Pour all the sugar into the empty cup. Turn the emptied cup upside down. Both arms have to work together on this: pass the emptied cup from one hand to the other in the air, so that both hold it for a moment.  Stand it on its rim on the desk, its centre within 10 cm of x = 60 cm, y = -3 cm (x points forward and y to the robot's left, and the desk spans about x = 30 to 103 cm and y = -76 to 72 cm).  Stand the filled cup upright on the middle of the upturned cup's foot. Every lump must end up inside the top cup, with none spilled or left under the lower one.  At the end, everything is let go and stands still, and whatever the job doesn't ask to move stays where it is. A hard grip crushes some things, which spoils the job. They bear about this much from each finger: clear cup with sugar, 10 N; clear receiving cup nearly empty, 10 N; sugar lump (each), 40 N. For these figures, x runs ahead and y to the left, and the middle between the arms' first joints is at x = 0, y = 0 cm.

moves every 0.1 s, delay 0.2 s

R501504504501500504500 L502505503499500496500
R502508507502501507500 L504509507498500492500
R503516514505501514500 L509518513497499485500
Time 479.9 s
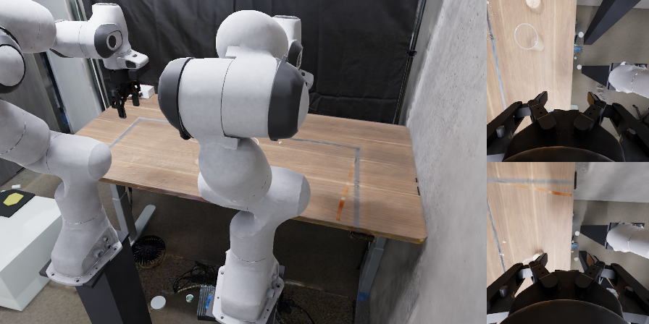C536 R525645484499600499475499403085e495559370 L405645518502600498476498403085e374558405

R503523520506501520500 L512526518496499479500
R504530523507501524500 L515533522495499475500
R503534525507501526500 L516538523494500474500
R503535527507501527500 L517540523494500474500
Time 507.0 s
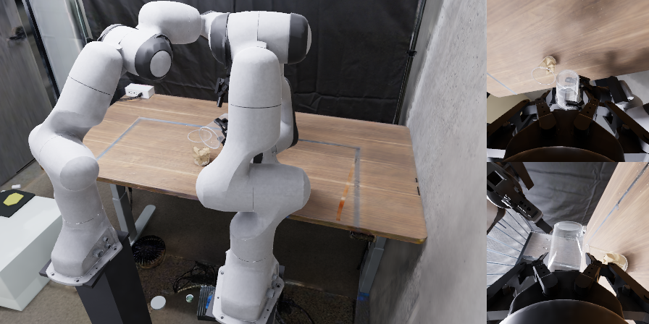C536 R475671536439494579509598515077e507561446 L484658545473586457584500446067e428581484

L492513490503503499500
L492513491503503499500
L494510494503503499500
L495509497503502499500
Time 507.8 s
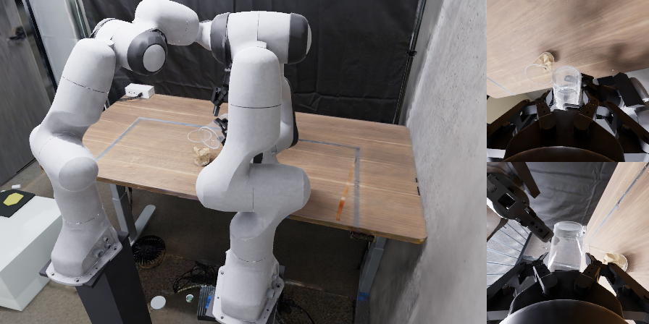C536 R475671536439494579509598515077e507561446 L481663540472586457583500445067e426576481

L500510503503501499500
L501508503503501499500
L501505504503501499500
L502503504503501499500
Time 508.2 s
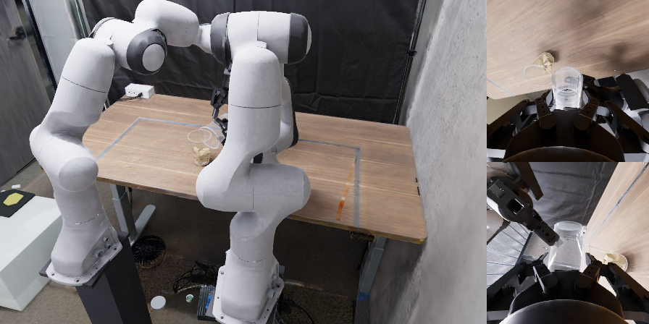C536 R475671536440494579509598515077e507561446 L480666540471586457583500445067e426576480

L502503504503502499500
L502502504503501499500
L501502503502501499500
hold
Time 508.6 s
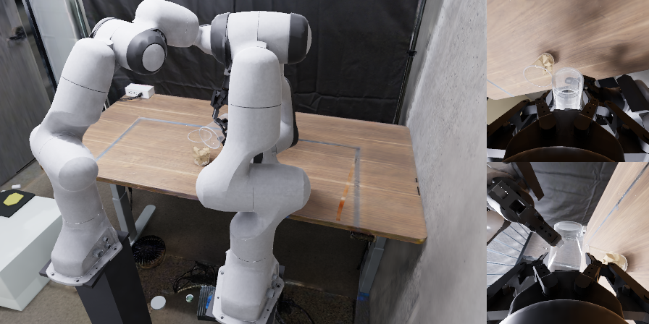C536 R475671536440494579509598515077e507561446 L480666540472586458583500444067e426576480

hold
L499501500
hold
L500502500
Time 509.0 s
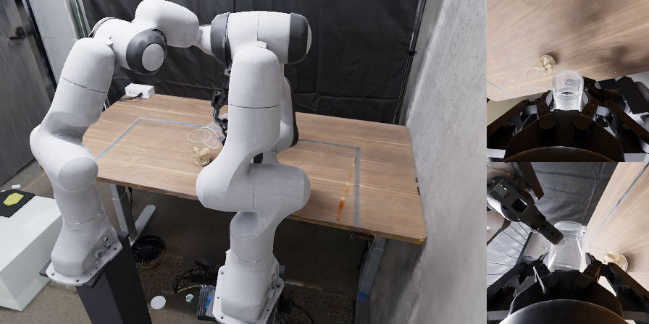C536 R475671536440494579509598515077e507561446 L481667541472587459583500444067e426576480

L500503500
L500504500
L500504500
L500505500
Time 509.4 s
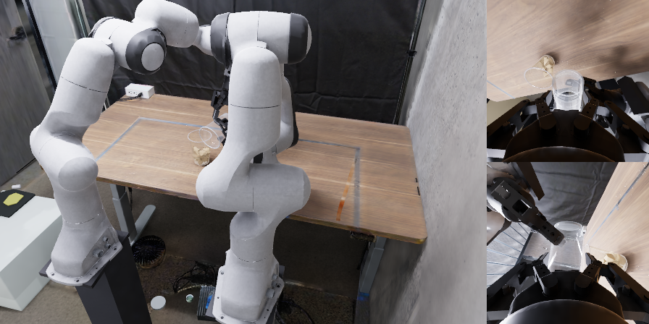C536 R475671536440494579509598515077e507561446 L480667541472587459583500444067e426576480

L500505500
L501505500
L501505499
L501505499
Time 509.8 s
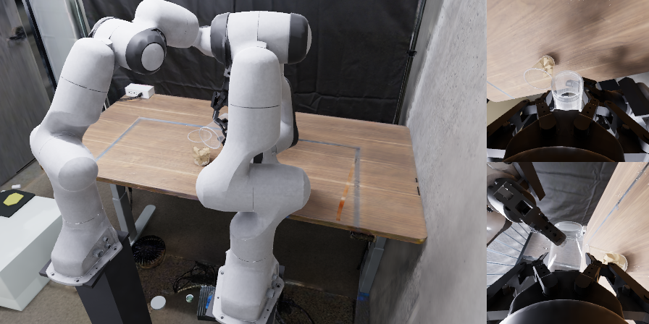C536 R475671536440494579509598515077e507561446 L480668541472587459583500444067e426576480

L501505500
L501506500
L501507500
L501508500
L501508500
L501509500
L501510500
L500510500
L500511500
L500500500
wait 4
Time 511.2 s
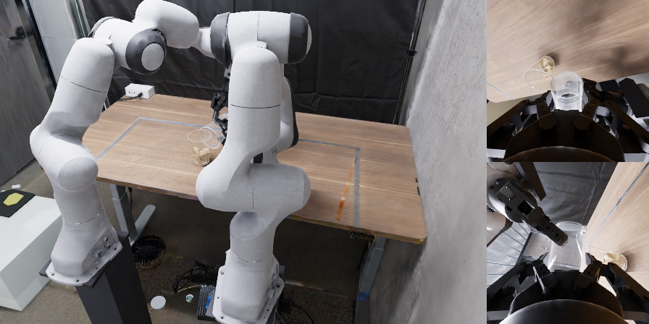C536 R475670536440494579509598515077e507561446 L480669541472587460583500444067e426575480

L500502499
L500502499
R500500500500499500508 L500502499
R500500500500499500508 L500502499
R500501500500499500505
R499502498
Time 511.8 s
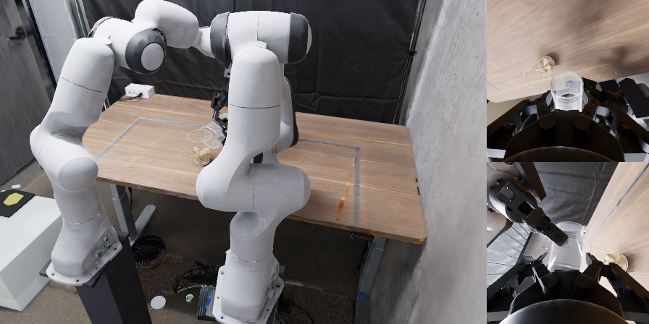C536 R475670537440493579509598516085e507561446 L480669540472587459583500444067e426575480

R499503498
R499503498
R499503498
R499503498
R499503498 L501499501
R499503499 L501499502
R500503499 L501498502
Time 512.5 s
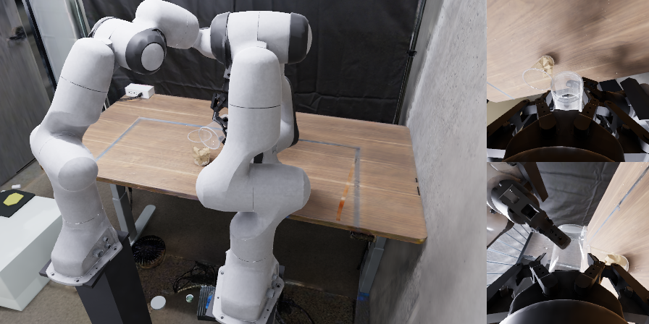C536 R475670537439493579509598516085e507561446 L480669540472587459582500443067e426575480

R500502499 L501498502
L501498502
hold
hold
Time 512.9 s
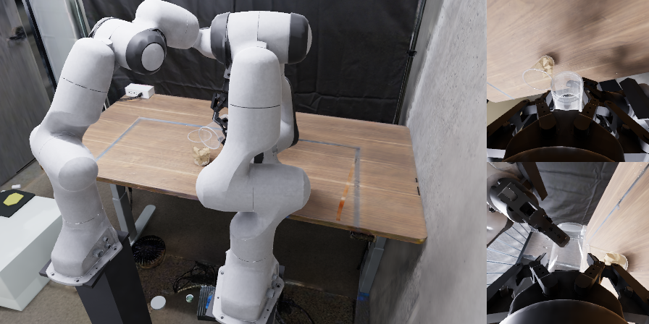C536 R475670536439494579509598515085e507561446 L480669540472587459583500444067e426576480

hold
hold
hold
hold
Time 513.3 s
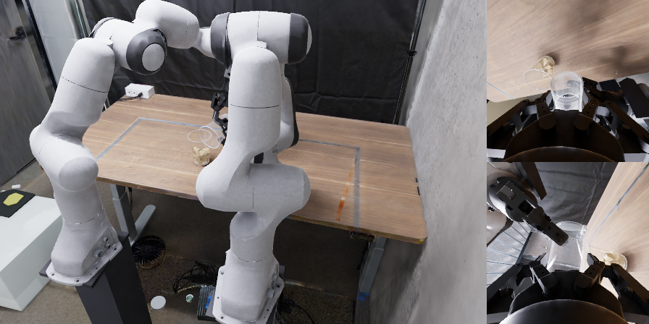C536 R475671536439494579509598515085e508561446 L480669541472587459583500444067e426576480

hold
R502499498
R504498496
R506498493
R508497490
R510497487
R511495485
R512495483
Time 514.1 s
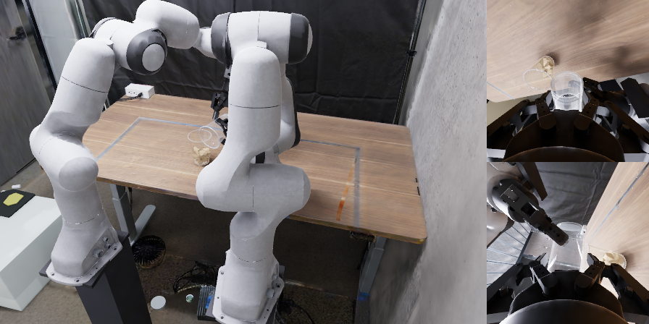C536 R476671535439494579509598515085e508561446 L480669541472587459583500444067e426576480

R512494481
R514494478
R516494476
R521495471 L505497504502502496500
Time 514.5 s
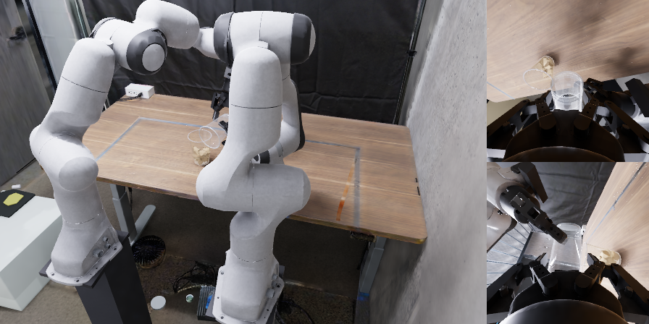C536 R480672531438494578508599514085e510561445 L480669541472587459583500444067e426576480

R524496467 L510494509504504493500
R530497475 L520489517507508487500
R533497486502500498500 L527484524510511482500
R539498497 L529482525510512481500
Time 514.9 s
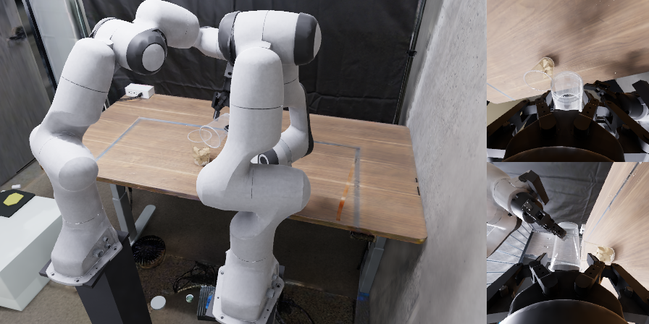C536 R486672523438494578507599513085e513560444 L482668542474588461581498441067e426576480

R543499504502498498500 L527482524510511481500
R545502509501497499500 L523485521509510483500
R547505512500496500500 L521489519508510484500
R547508513500496500500 L518493517508510484500
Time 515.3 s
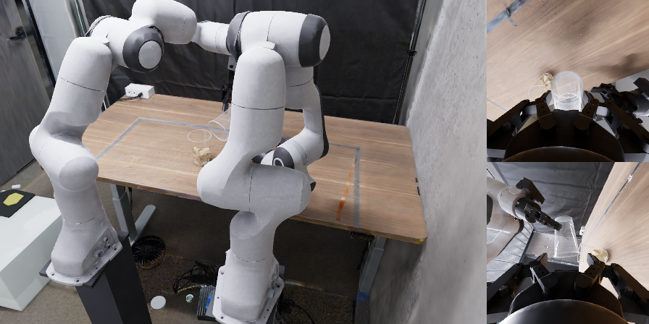C536 R498671521437494578508599515085e518561443 L491663550486595472573491432067e424574479

R548510513500496500500 L517495517508510484500
R548511513500496500500 L514498514509510484500
R548511513500496500500 L510501511509510484500
R548511513500495500500 L507502508509510484500
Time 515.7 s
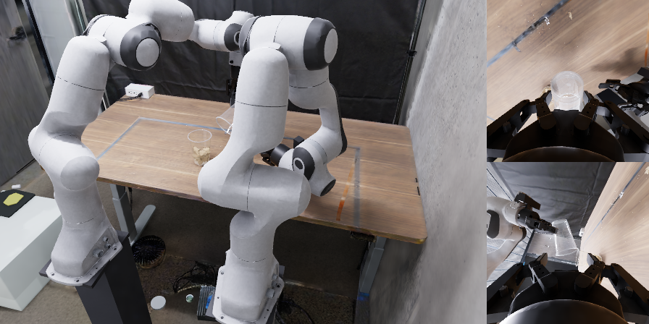C536 R513672524435493576508599515085e524564447 L497661556498598479564486425067e423573479

R549510514500495500500 L504503504508510484500
R549510514500495500500 L501504502509511483500
R548510514500495499500 L499504500509510484500
R544509513501495499500 L497506499510511482500
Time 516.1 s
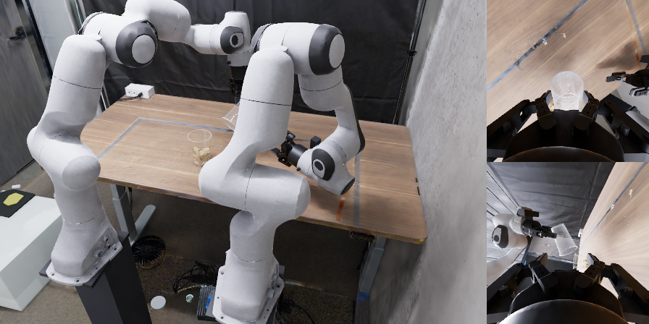C536 R527674526433494574507599515085e530569451 L501662561511598486554482418067e420571479

R541508512501496500500 L497508498511513481500
R527506510501497500500 L495510498512514479500
R516505508 L493513498513514479500
R506503506 L490515497514514479500
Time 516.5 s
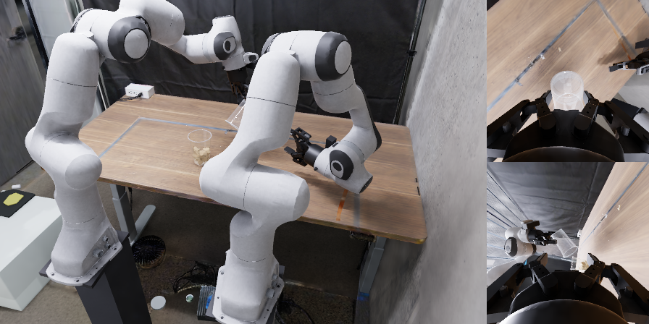C536 R539676528431494572507599515085e535574455 L503665563529595491541480411067e416568478

R501501506 L488516497514514479500
R501499505 L487517496514513479500
R501498505 L487518497515513480500
R500499505 L486519498515513481500
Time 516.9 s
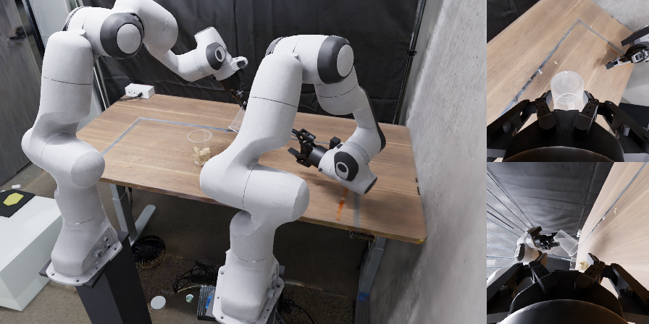C536 R541677528430494571507599515085e536576456 L503669564547588495525481405067e412567478

R500499504 L487519498515513481500
R499500502 L488521500515513482500
L489524502515513482500
L490533502513511485500
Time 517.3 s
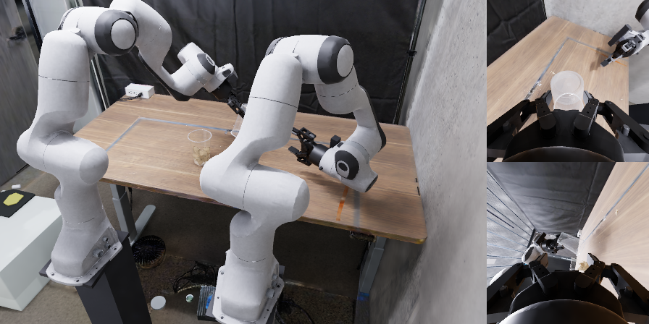C536 R541677529429493571507598516085e536576456 L502673565569573496506489401067e408567482

L492539500511509488500
L494534497507506493500
L497532496504504497500
L499527496503503499500
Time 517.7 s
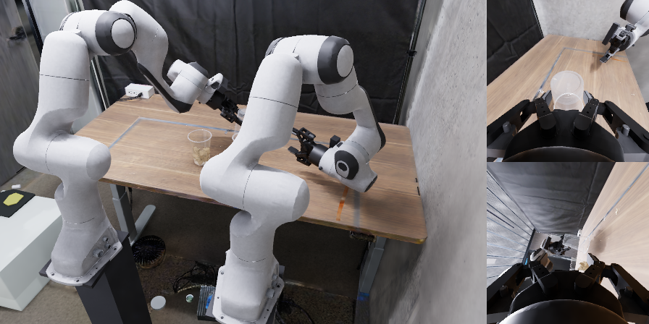C536 R541677529429493570507598516085e536577456 L500680566578563497497499400067e405570488

L500523497
L500521499
L498520500
L498519501
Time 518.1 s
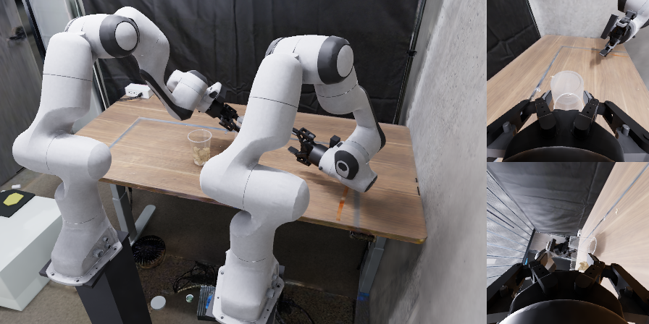C536 R541677529429493570507598516085e536577456 L500687565579561496494501400067e406574492

L497515501
L497515500
L497514500
L497516500
